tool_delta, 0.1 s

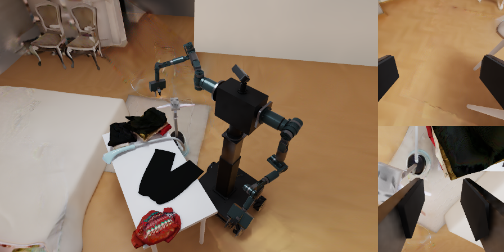R -301 1527 1958, -6 100 -2, -88 -6 -46, 35. L 277 1660 702, -51 66 -55, -73 0 68, 80. Base. Head -28 49. Camera 1845, 0 71 71, 100 0 0

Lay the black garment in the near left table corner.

R500500500500500500499 L500500500 B508506506
